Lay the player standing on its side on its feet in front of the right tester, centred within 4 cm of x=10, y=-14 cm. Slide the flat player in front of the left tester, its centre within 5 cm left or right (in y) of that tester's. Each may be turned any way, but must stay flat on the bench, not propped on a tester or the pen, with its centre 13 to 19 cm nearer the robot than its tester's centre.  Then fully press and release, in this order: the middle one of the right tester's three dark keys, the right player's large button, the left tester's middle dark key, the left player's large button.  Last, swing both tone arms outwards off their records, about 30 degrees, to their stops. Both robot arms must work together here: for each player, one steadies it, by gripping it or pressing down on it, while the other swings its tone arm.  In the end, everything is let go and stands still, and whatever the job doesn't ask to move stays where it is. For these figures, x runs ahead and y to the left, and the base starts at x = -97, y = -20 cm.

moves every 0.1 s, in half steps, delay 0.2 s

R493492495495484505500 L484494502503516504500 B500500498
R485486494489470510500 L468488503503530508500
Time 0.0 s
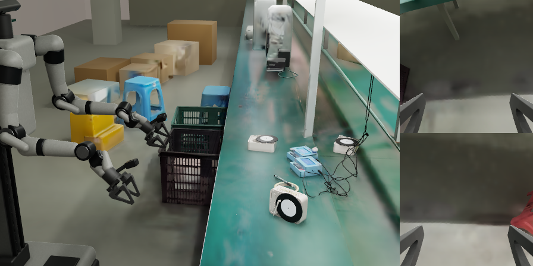C520 R440701631572567479489481402089e325647654 L461698767577564503485523404089e342646776

R482478484483462510500 L457486508506538511500
R484476488483460508500 L452494505506538513500
R482478490483460510500 L452494503506538513493
R482478488483462510500 L454490504504538512493
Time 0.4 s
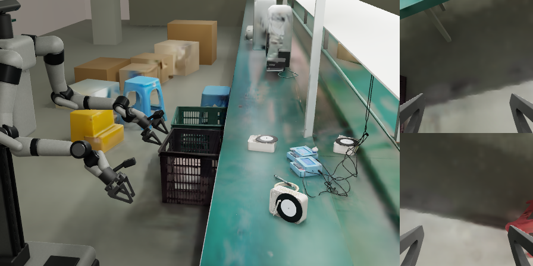C520 R437698629570570489512474404089e321643645 L455694768573568489463525410089e338643786

R484474490485460510500 L454490504504540512494
R484474490485460510500 L454490504506540511500
R482476488483460510500 L456486506506538511500
R483478492485460510500 L458482506503538510500
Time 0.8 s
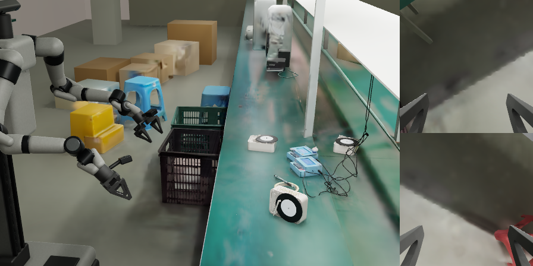C520 R434695626567575499535467412089e318637634 L447693769563574475441524422081e335637798

R481478493485460510500 L459484508505538509495
R480478491483460510500 L456486506505538509495
R480478491483460510500 L456484504504538512494
R480478491485462510500 L456484506504538512500
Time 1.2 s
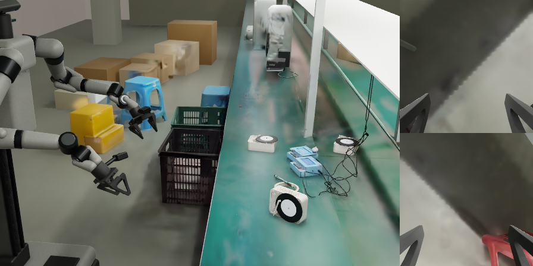C520 R430691624560580508561462431089e317626624 L438690770547579462420521444076e333627809

R480478491486462512500 L456484506506540511500
R479482491486460512500 L456484504505540509500
R478482489486460512500 L456484504503538510495
R475486481484464512500 L456484504504538512495
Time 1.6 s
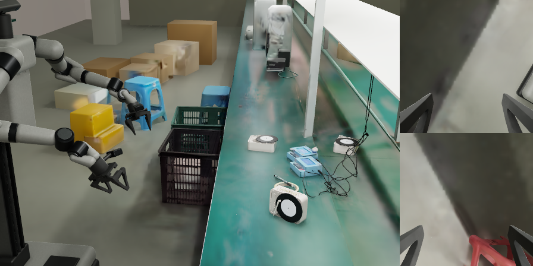C520 R427686623551585516580460454089e316617618 L430687772530584454407516468073e333618816

R475486483484464512500 L454484504506538511495
R476484485484462512500 L457484508506538511500
R475484483484462514500 L457484510506538511500
R475484483484464514500 L456484506504538512500
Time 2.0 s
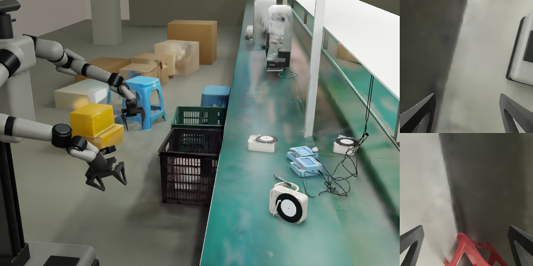C520 R423682620540590518591463481089e317610615 L421683772511587452401509494066e334610820

R478484485486464512500 L457486512506538511494
R477484483486462512500 L459484512506538511494
R475484481484464512500 L479488507505522505500
R475484483484464512500 L491500507502506502500
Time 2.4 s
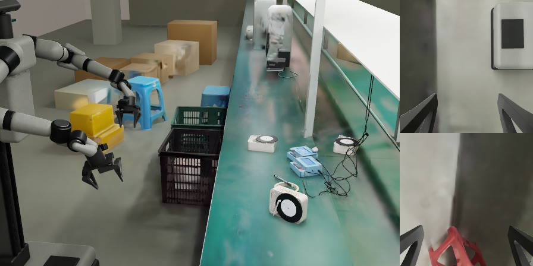C520 R419679618528594518595470509089e319604613 L412680773491588453402501520060e335605821

R476484485486462512500 L496504503
R477484483486464514500
R478484487486464512500
R481482493486462512500
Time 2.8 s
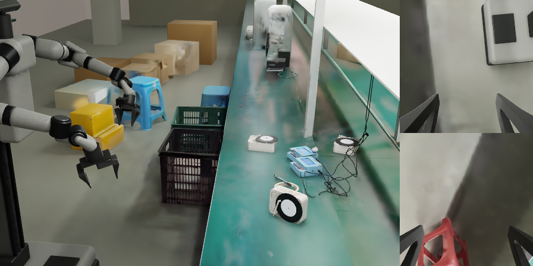C520 R414675613517598513591480536089e321601613 L412680774489588454403500523060e336603822

R487492494491478507500
R491492495493482507500
R485494496491478507500
R485490494491476507500
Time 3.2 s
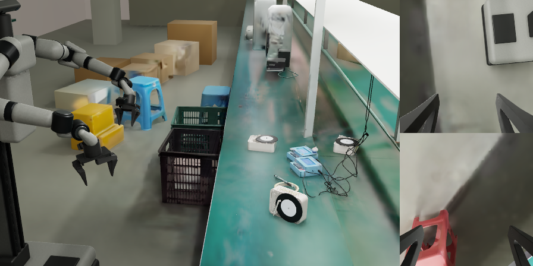C520 R412672612510599508584488553089e324599613 L412680774489588454403500523060e336603822

R492494497495486505500
R491498495495488507500
R488498498493484507500
R487494496491480507500
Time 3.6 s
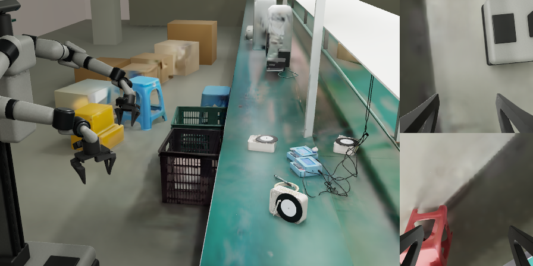C520 R410670611506600504577493564089e325598613 L412680774489588454403500523060e336603822

R487492496493480507500
R492496497497488505500
R496502499
R496504501
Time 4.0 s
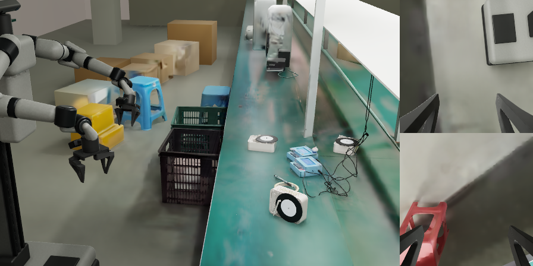C520 R409669610503600501570498571089e327597614 L412680774489588454403500523060e336603822

R496504501
R496504501
R496504501
R496502501
hold
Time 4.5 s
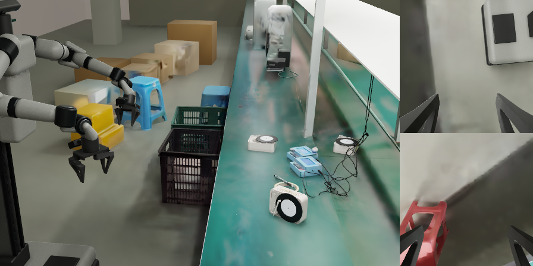C520 R408669610502600500569498572089e327597614 L412680774489588454403500523060e336603822

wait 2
B505501500
B510501500
B515502500
B518503500
B519503500
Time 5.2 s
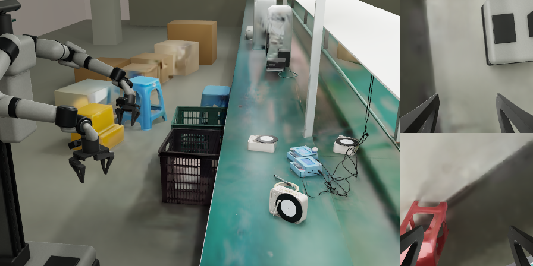C520 R410669610501600500569499572089e329597614 L413680773489588454403500523060e337603821

B520504500
B520504500
B520504500
B520504500
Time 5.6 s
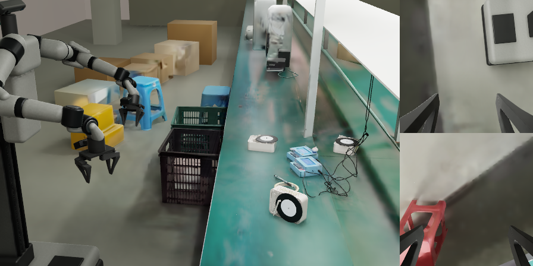C520 R415669610501600500569499572089e333597614 L418680773489588454403500523060e342603821

B519503500
B519503500
B519503500
B519503500
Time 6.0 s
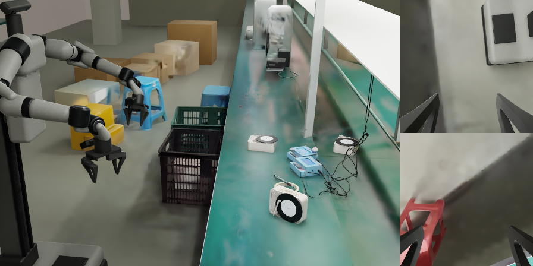C520 R420669610501600500569499572089e339597614 L423680774489588454403500523060e347603822

B519504500
B520504500
B520504500
B520503500
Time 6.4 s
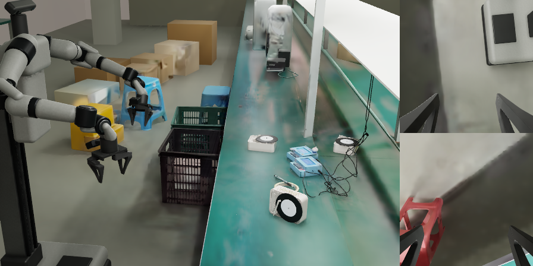C520 R425669610501600500569499572089e344597614 L428680774489588454403500523060e352603821

B520503500
B519503500
B519504500
B519504500
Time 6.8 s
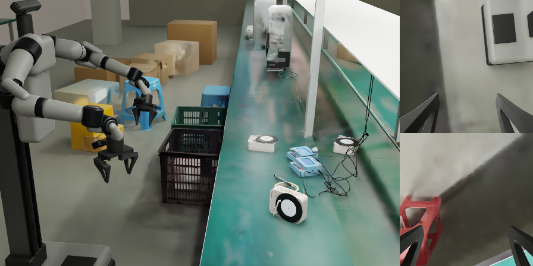C520 R430669610501600500569499572089e349597614 L434680774489588454403500523060e357603822

B519504500
B520503500
B520503500
B520503500
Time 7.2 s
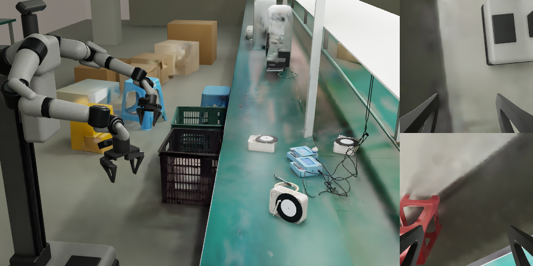C520 R435669610501600500569499572089e354597614 L438680774489588454403500523060e362603822

B519503500
B519504500
B519504500
B519504500
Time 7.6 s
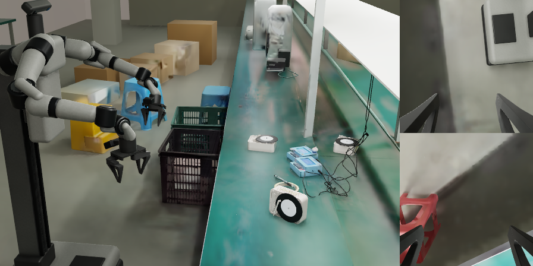C520 R439669610501600500569499572089e358597614 L443680774489588454403500523060e367603822

B520504500
B520503500
B520503500
B520503500
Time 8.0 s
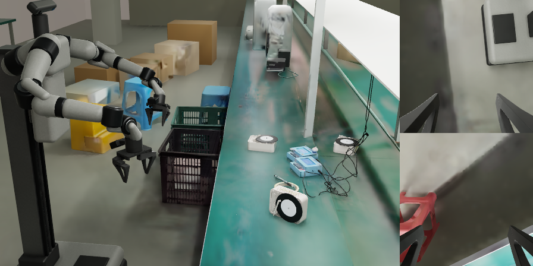C520 R445669610501600500569499572089e364597614 L449680774489588454403500523060e373603822

B519503500
B519504500
B519504500
B519504500
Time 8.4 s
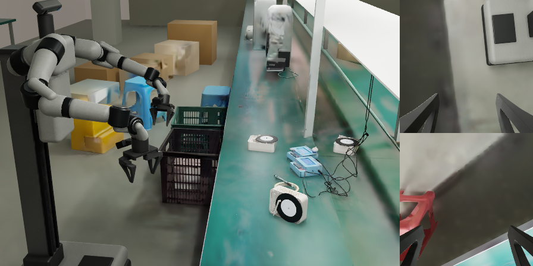C520 R450669610501600500569499572089e369597614 L454680774489588454403500523060e378603822

B520504500
B520503500
B520503500
B519503500
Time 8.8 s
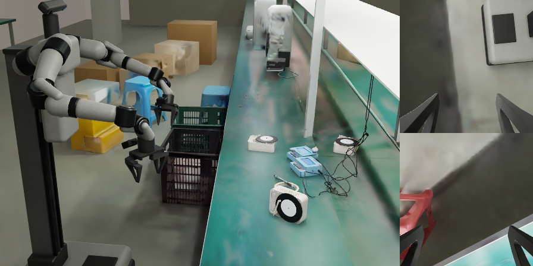C520 R455669610501600500569499572089e374597614 L459680774489588454403500523060e383603822

B519503500
B519504500
B519504500
B520504500
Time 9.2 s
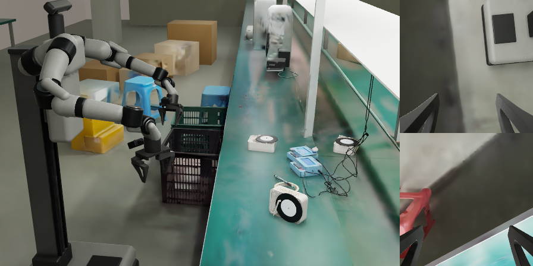C520 R460669610501600500569499572089e379597614 L464680774489588454403500523060e388603822

B520504500
B520503500
B520503500
B519503500
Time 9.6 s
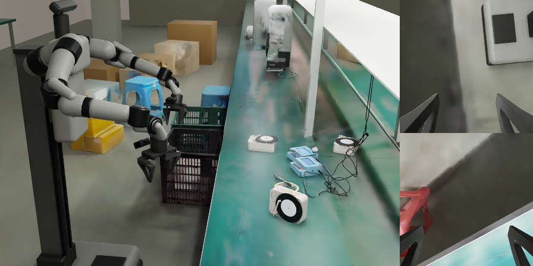C520 R465669610501600500569499572089e384597614 L469680774489588454403500523060e393603822

B519503500
B519504500
B519504500
B519504500
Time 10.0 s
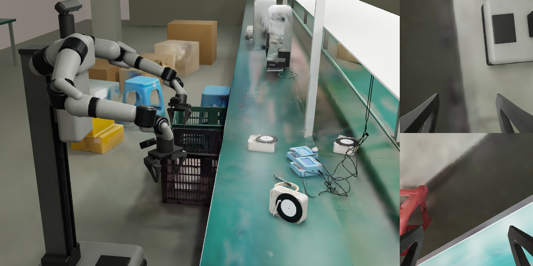C520 R470669610501600500569499572089e389597614 L473680774489588454403500523060e397603822

B520503500
B520503500
B520503500
B520504500
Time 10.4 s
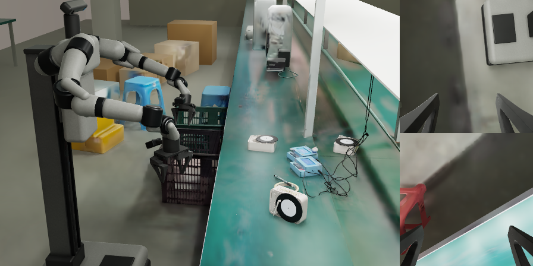C520 R475669610501600500569499572089e394597615 L478680774489588454403500523060e402603822

B519504500
B519504500
B519503500
B519503500
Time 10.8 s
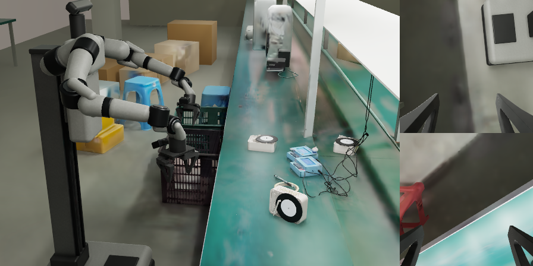C520 R481669610501600500569499572089e399597615 L484680774489588454403500523060e408603822

B520503500
B520504500
B520504500
B519504500
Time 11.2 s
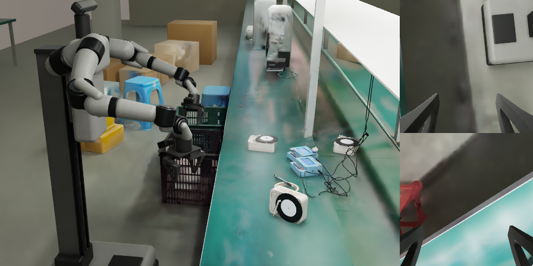C520 R486669610501600500569499572089e404597615 L489680774489588454403500523060e413603822

B519503500
B519503500
B519503500
B520503500
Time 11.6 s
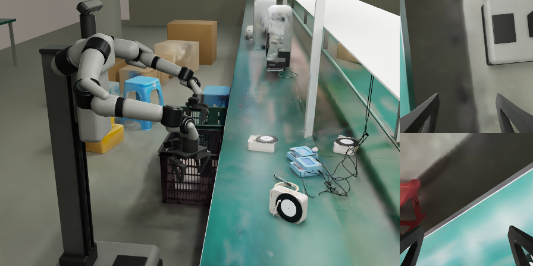C520 R490669610501600500569499572089e409597615 L494680774489588454403500523060e418603822

B520504500
B520504500
B520504500
B519504500
